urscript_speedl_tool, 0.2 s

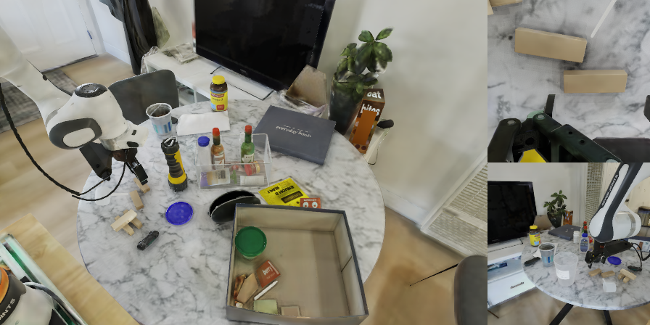R -343 688 618, 6 99 8, -67 -2 75, 88. Camera 743, 1 71 71, 100 -2 0

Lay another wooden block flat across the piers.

speedl(in_tool([-0.002, 0.000, -0.001, -0.02, -0.02, -0.02]), a=5)
rq_move(0)
